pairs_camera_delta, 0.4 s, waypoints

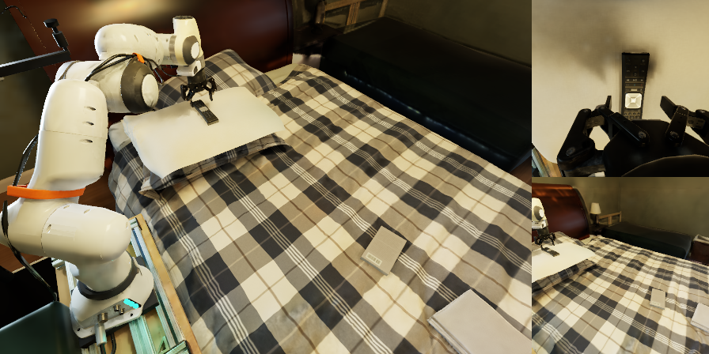R -282 -325 1187, 0 65 76, 84 -41 36, 88. Camera 997, 0 -66 -75

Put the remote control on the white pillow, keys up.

position x=+0 y=-41 z=-50 rotation rx=-0.8 ry=-0.1 rz=+0.1 grip=-1
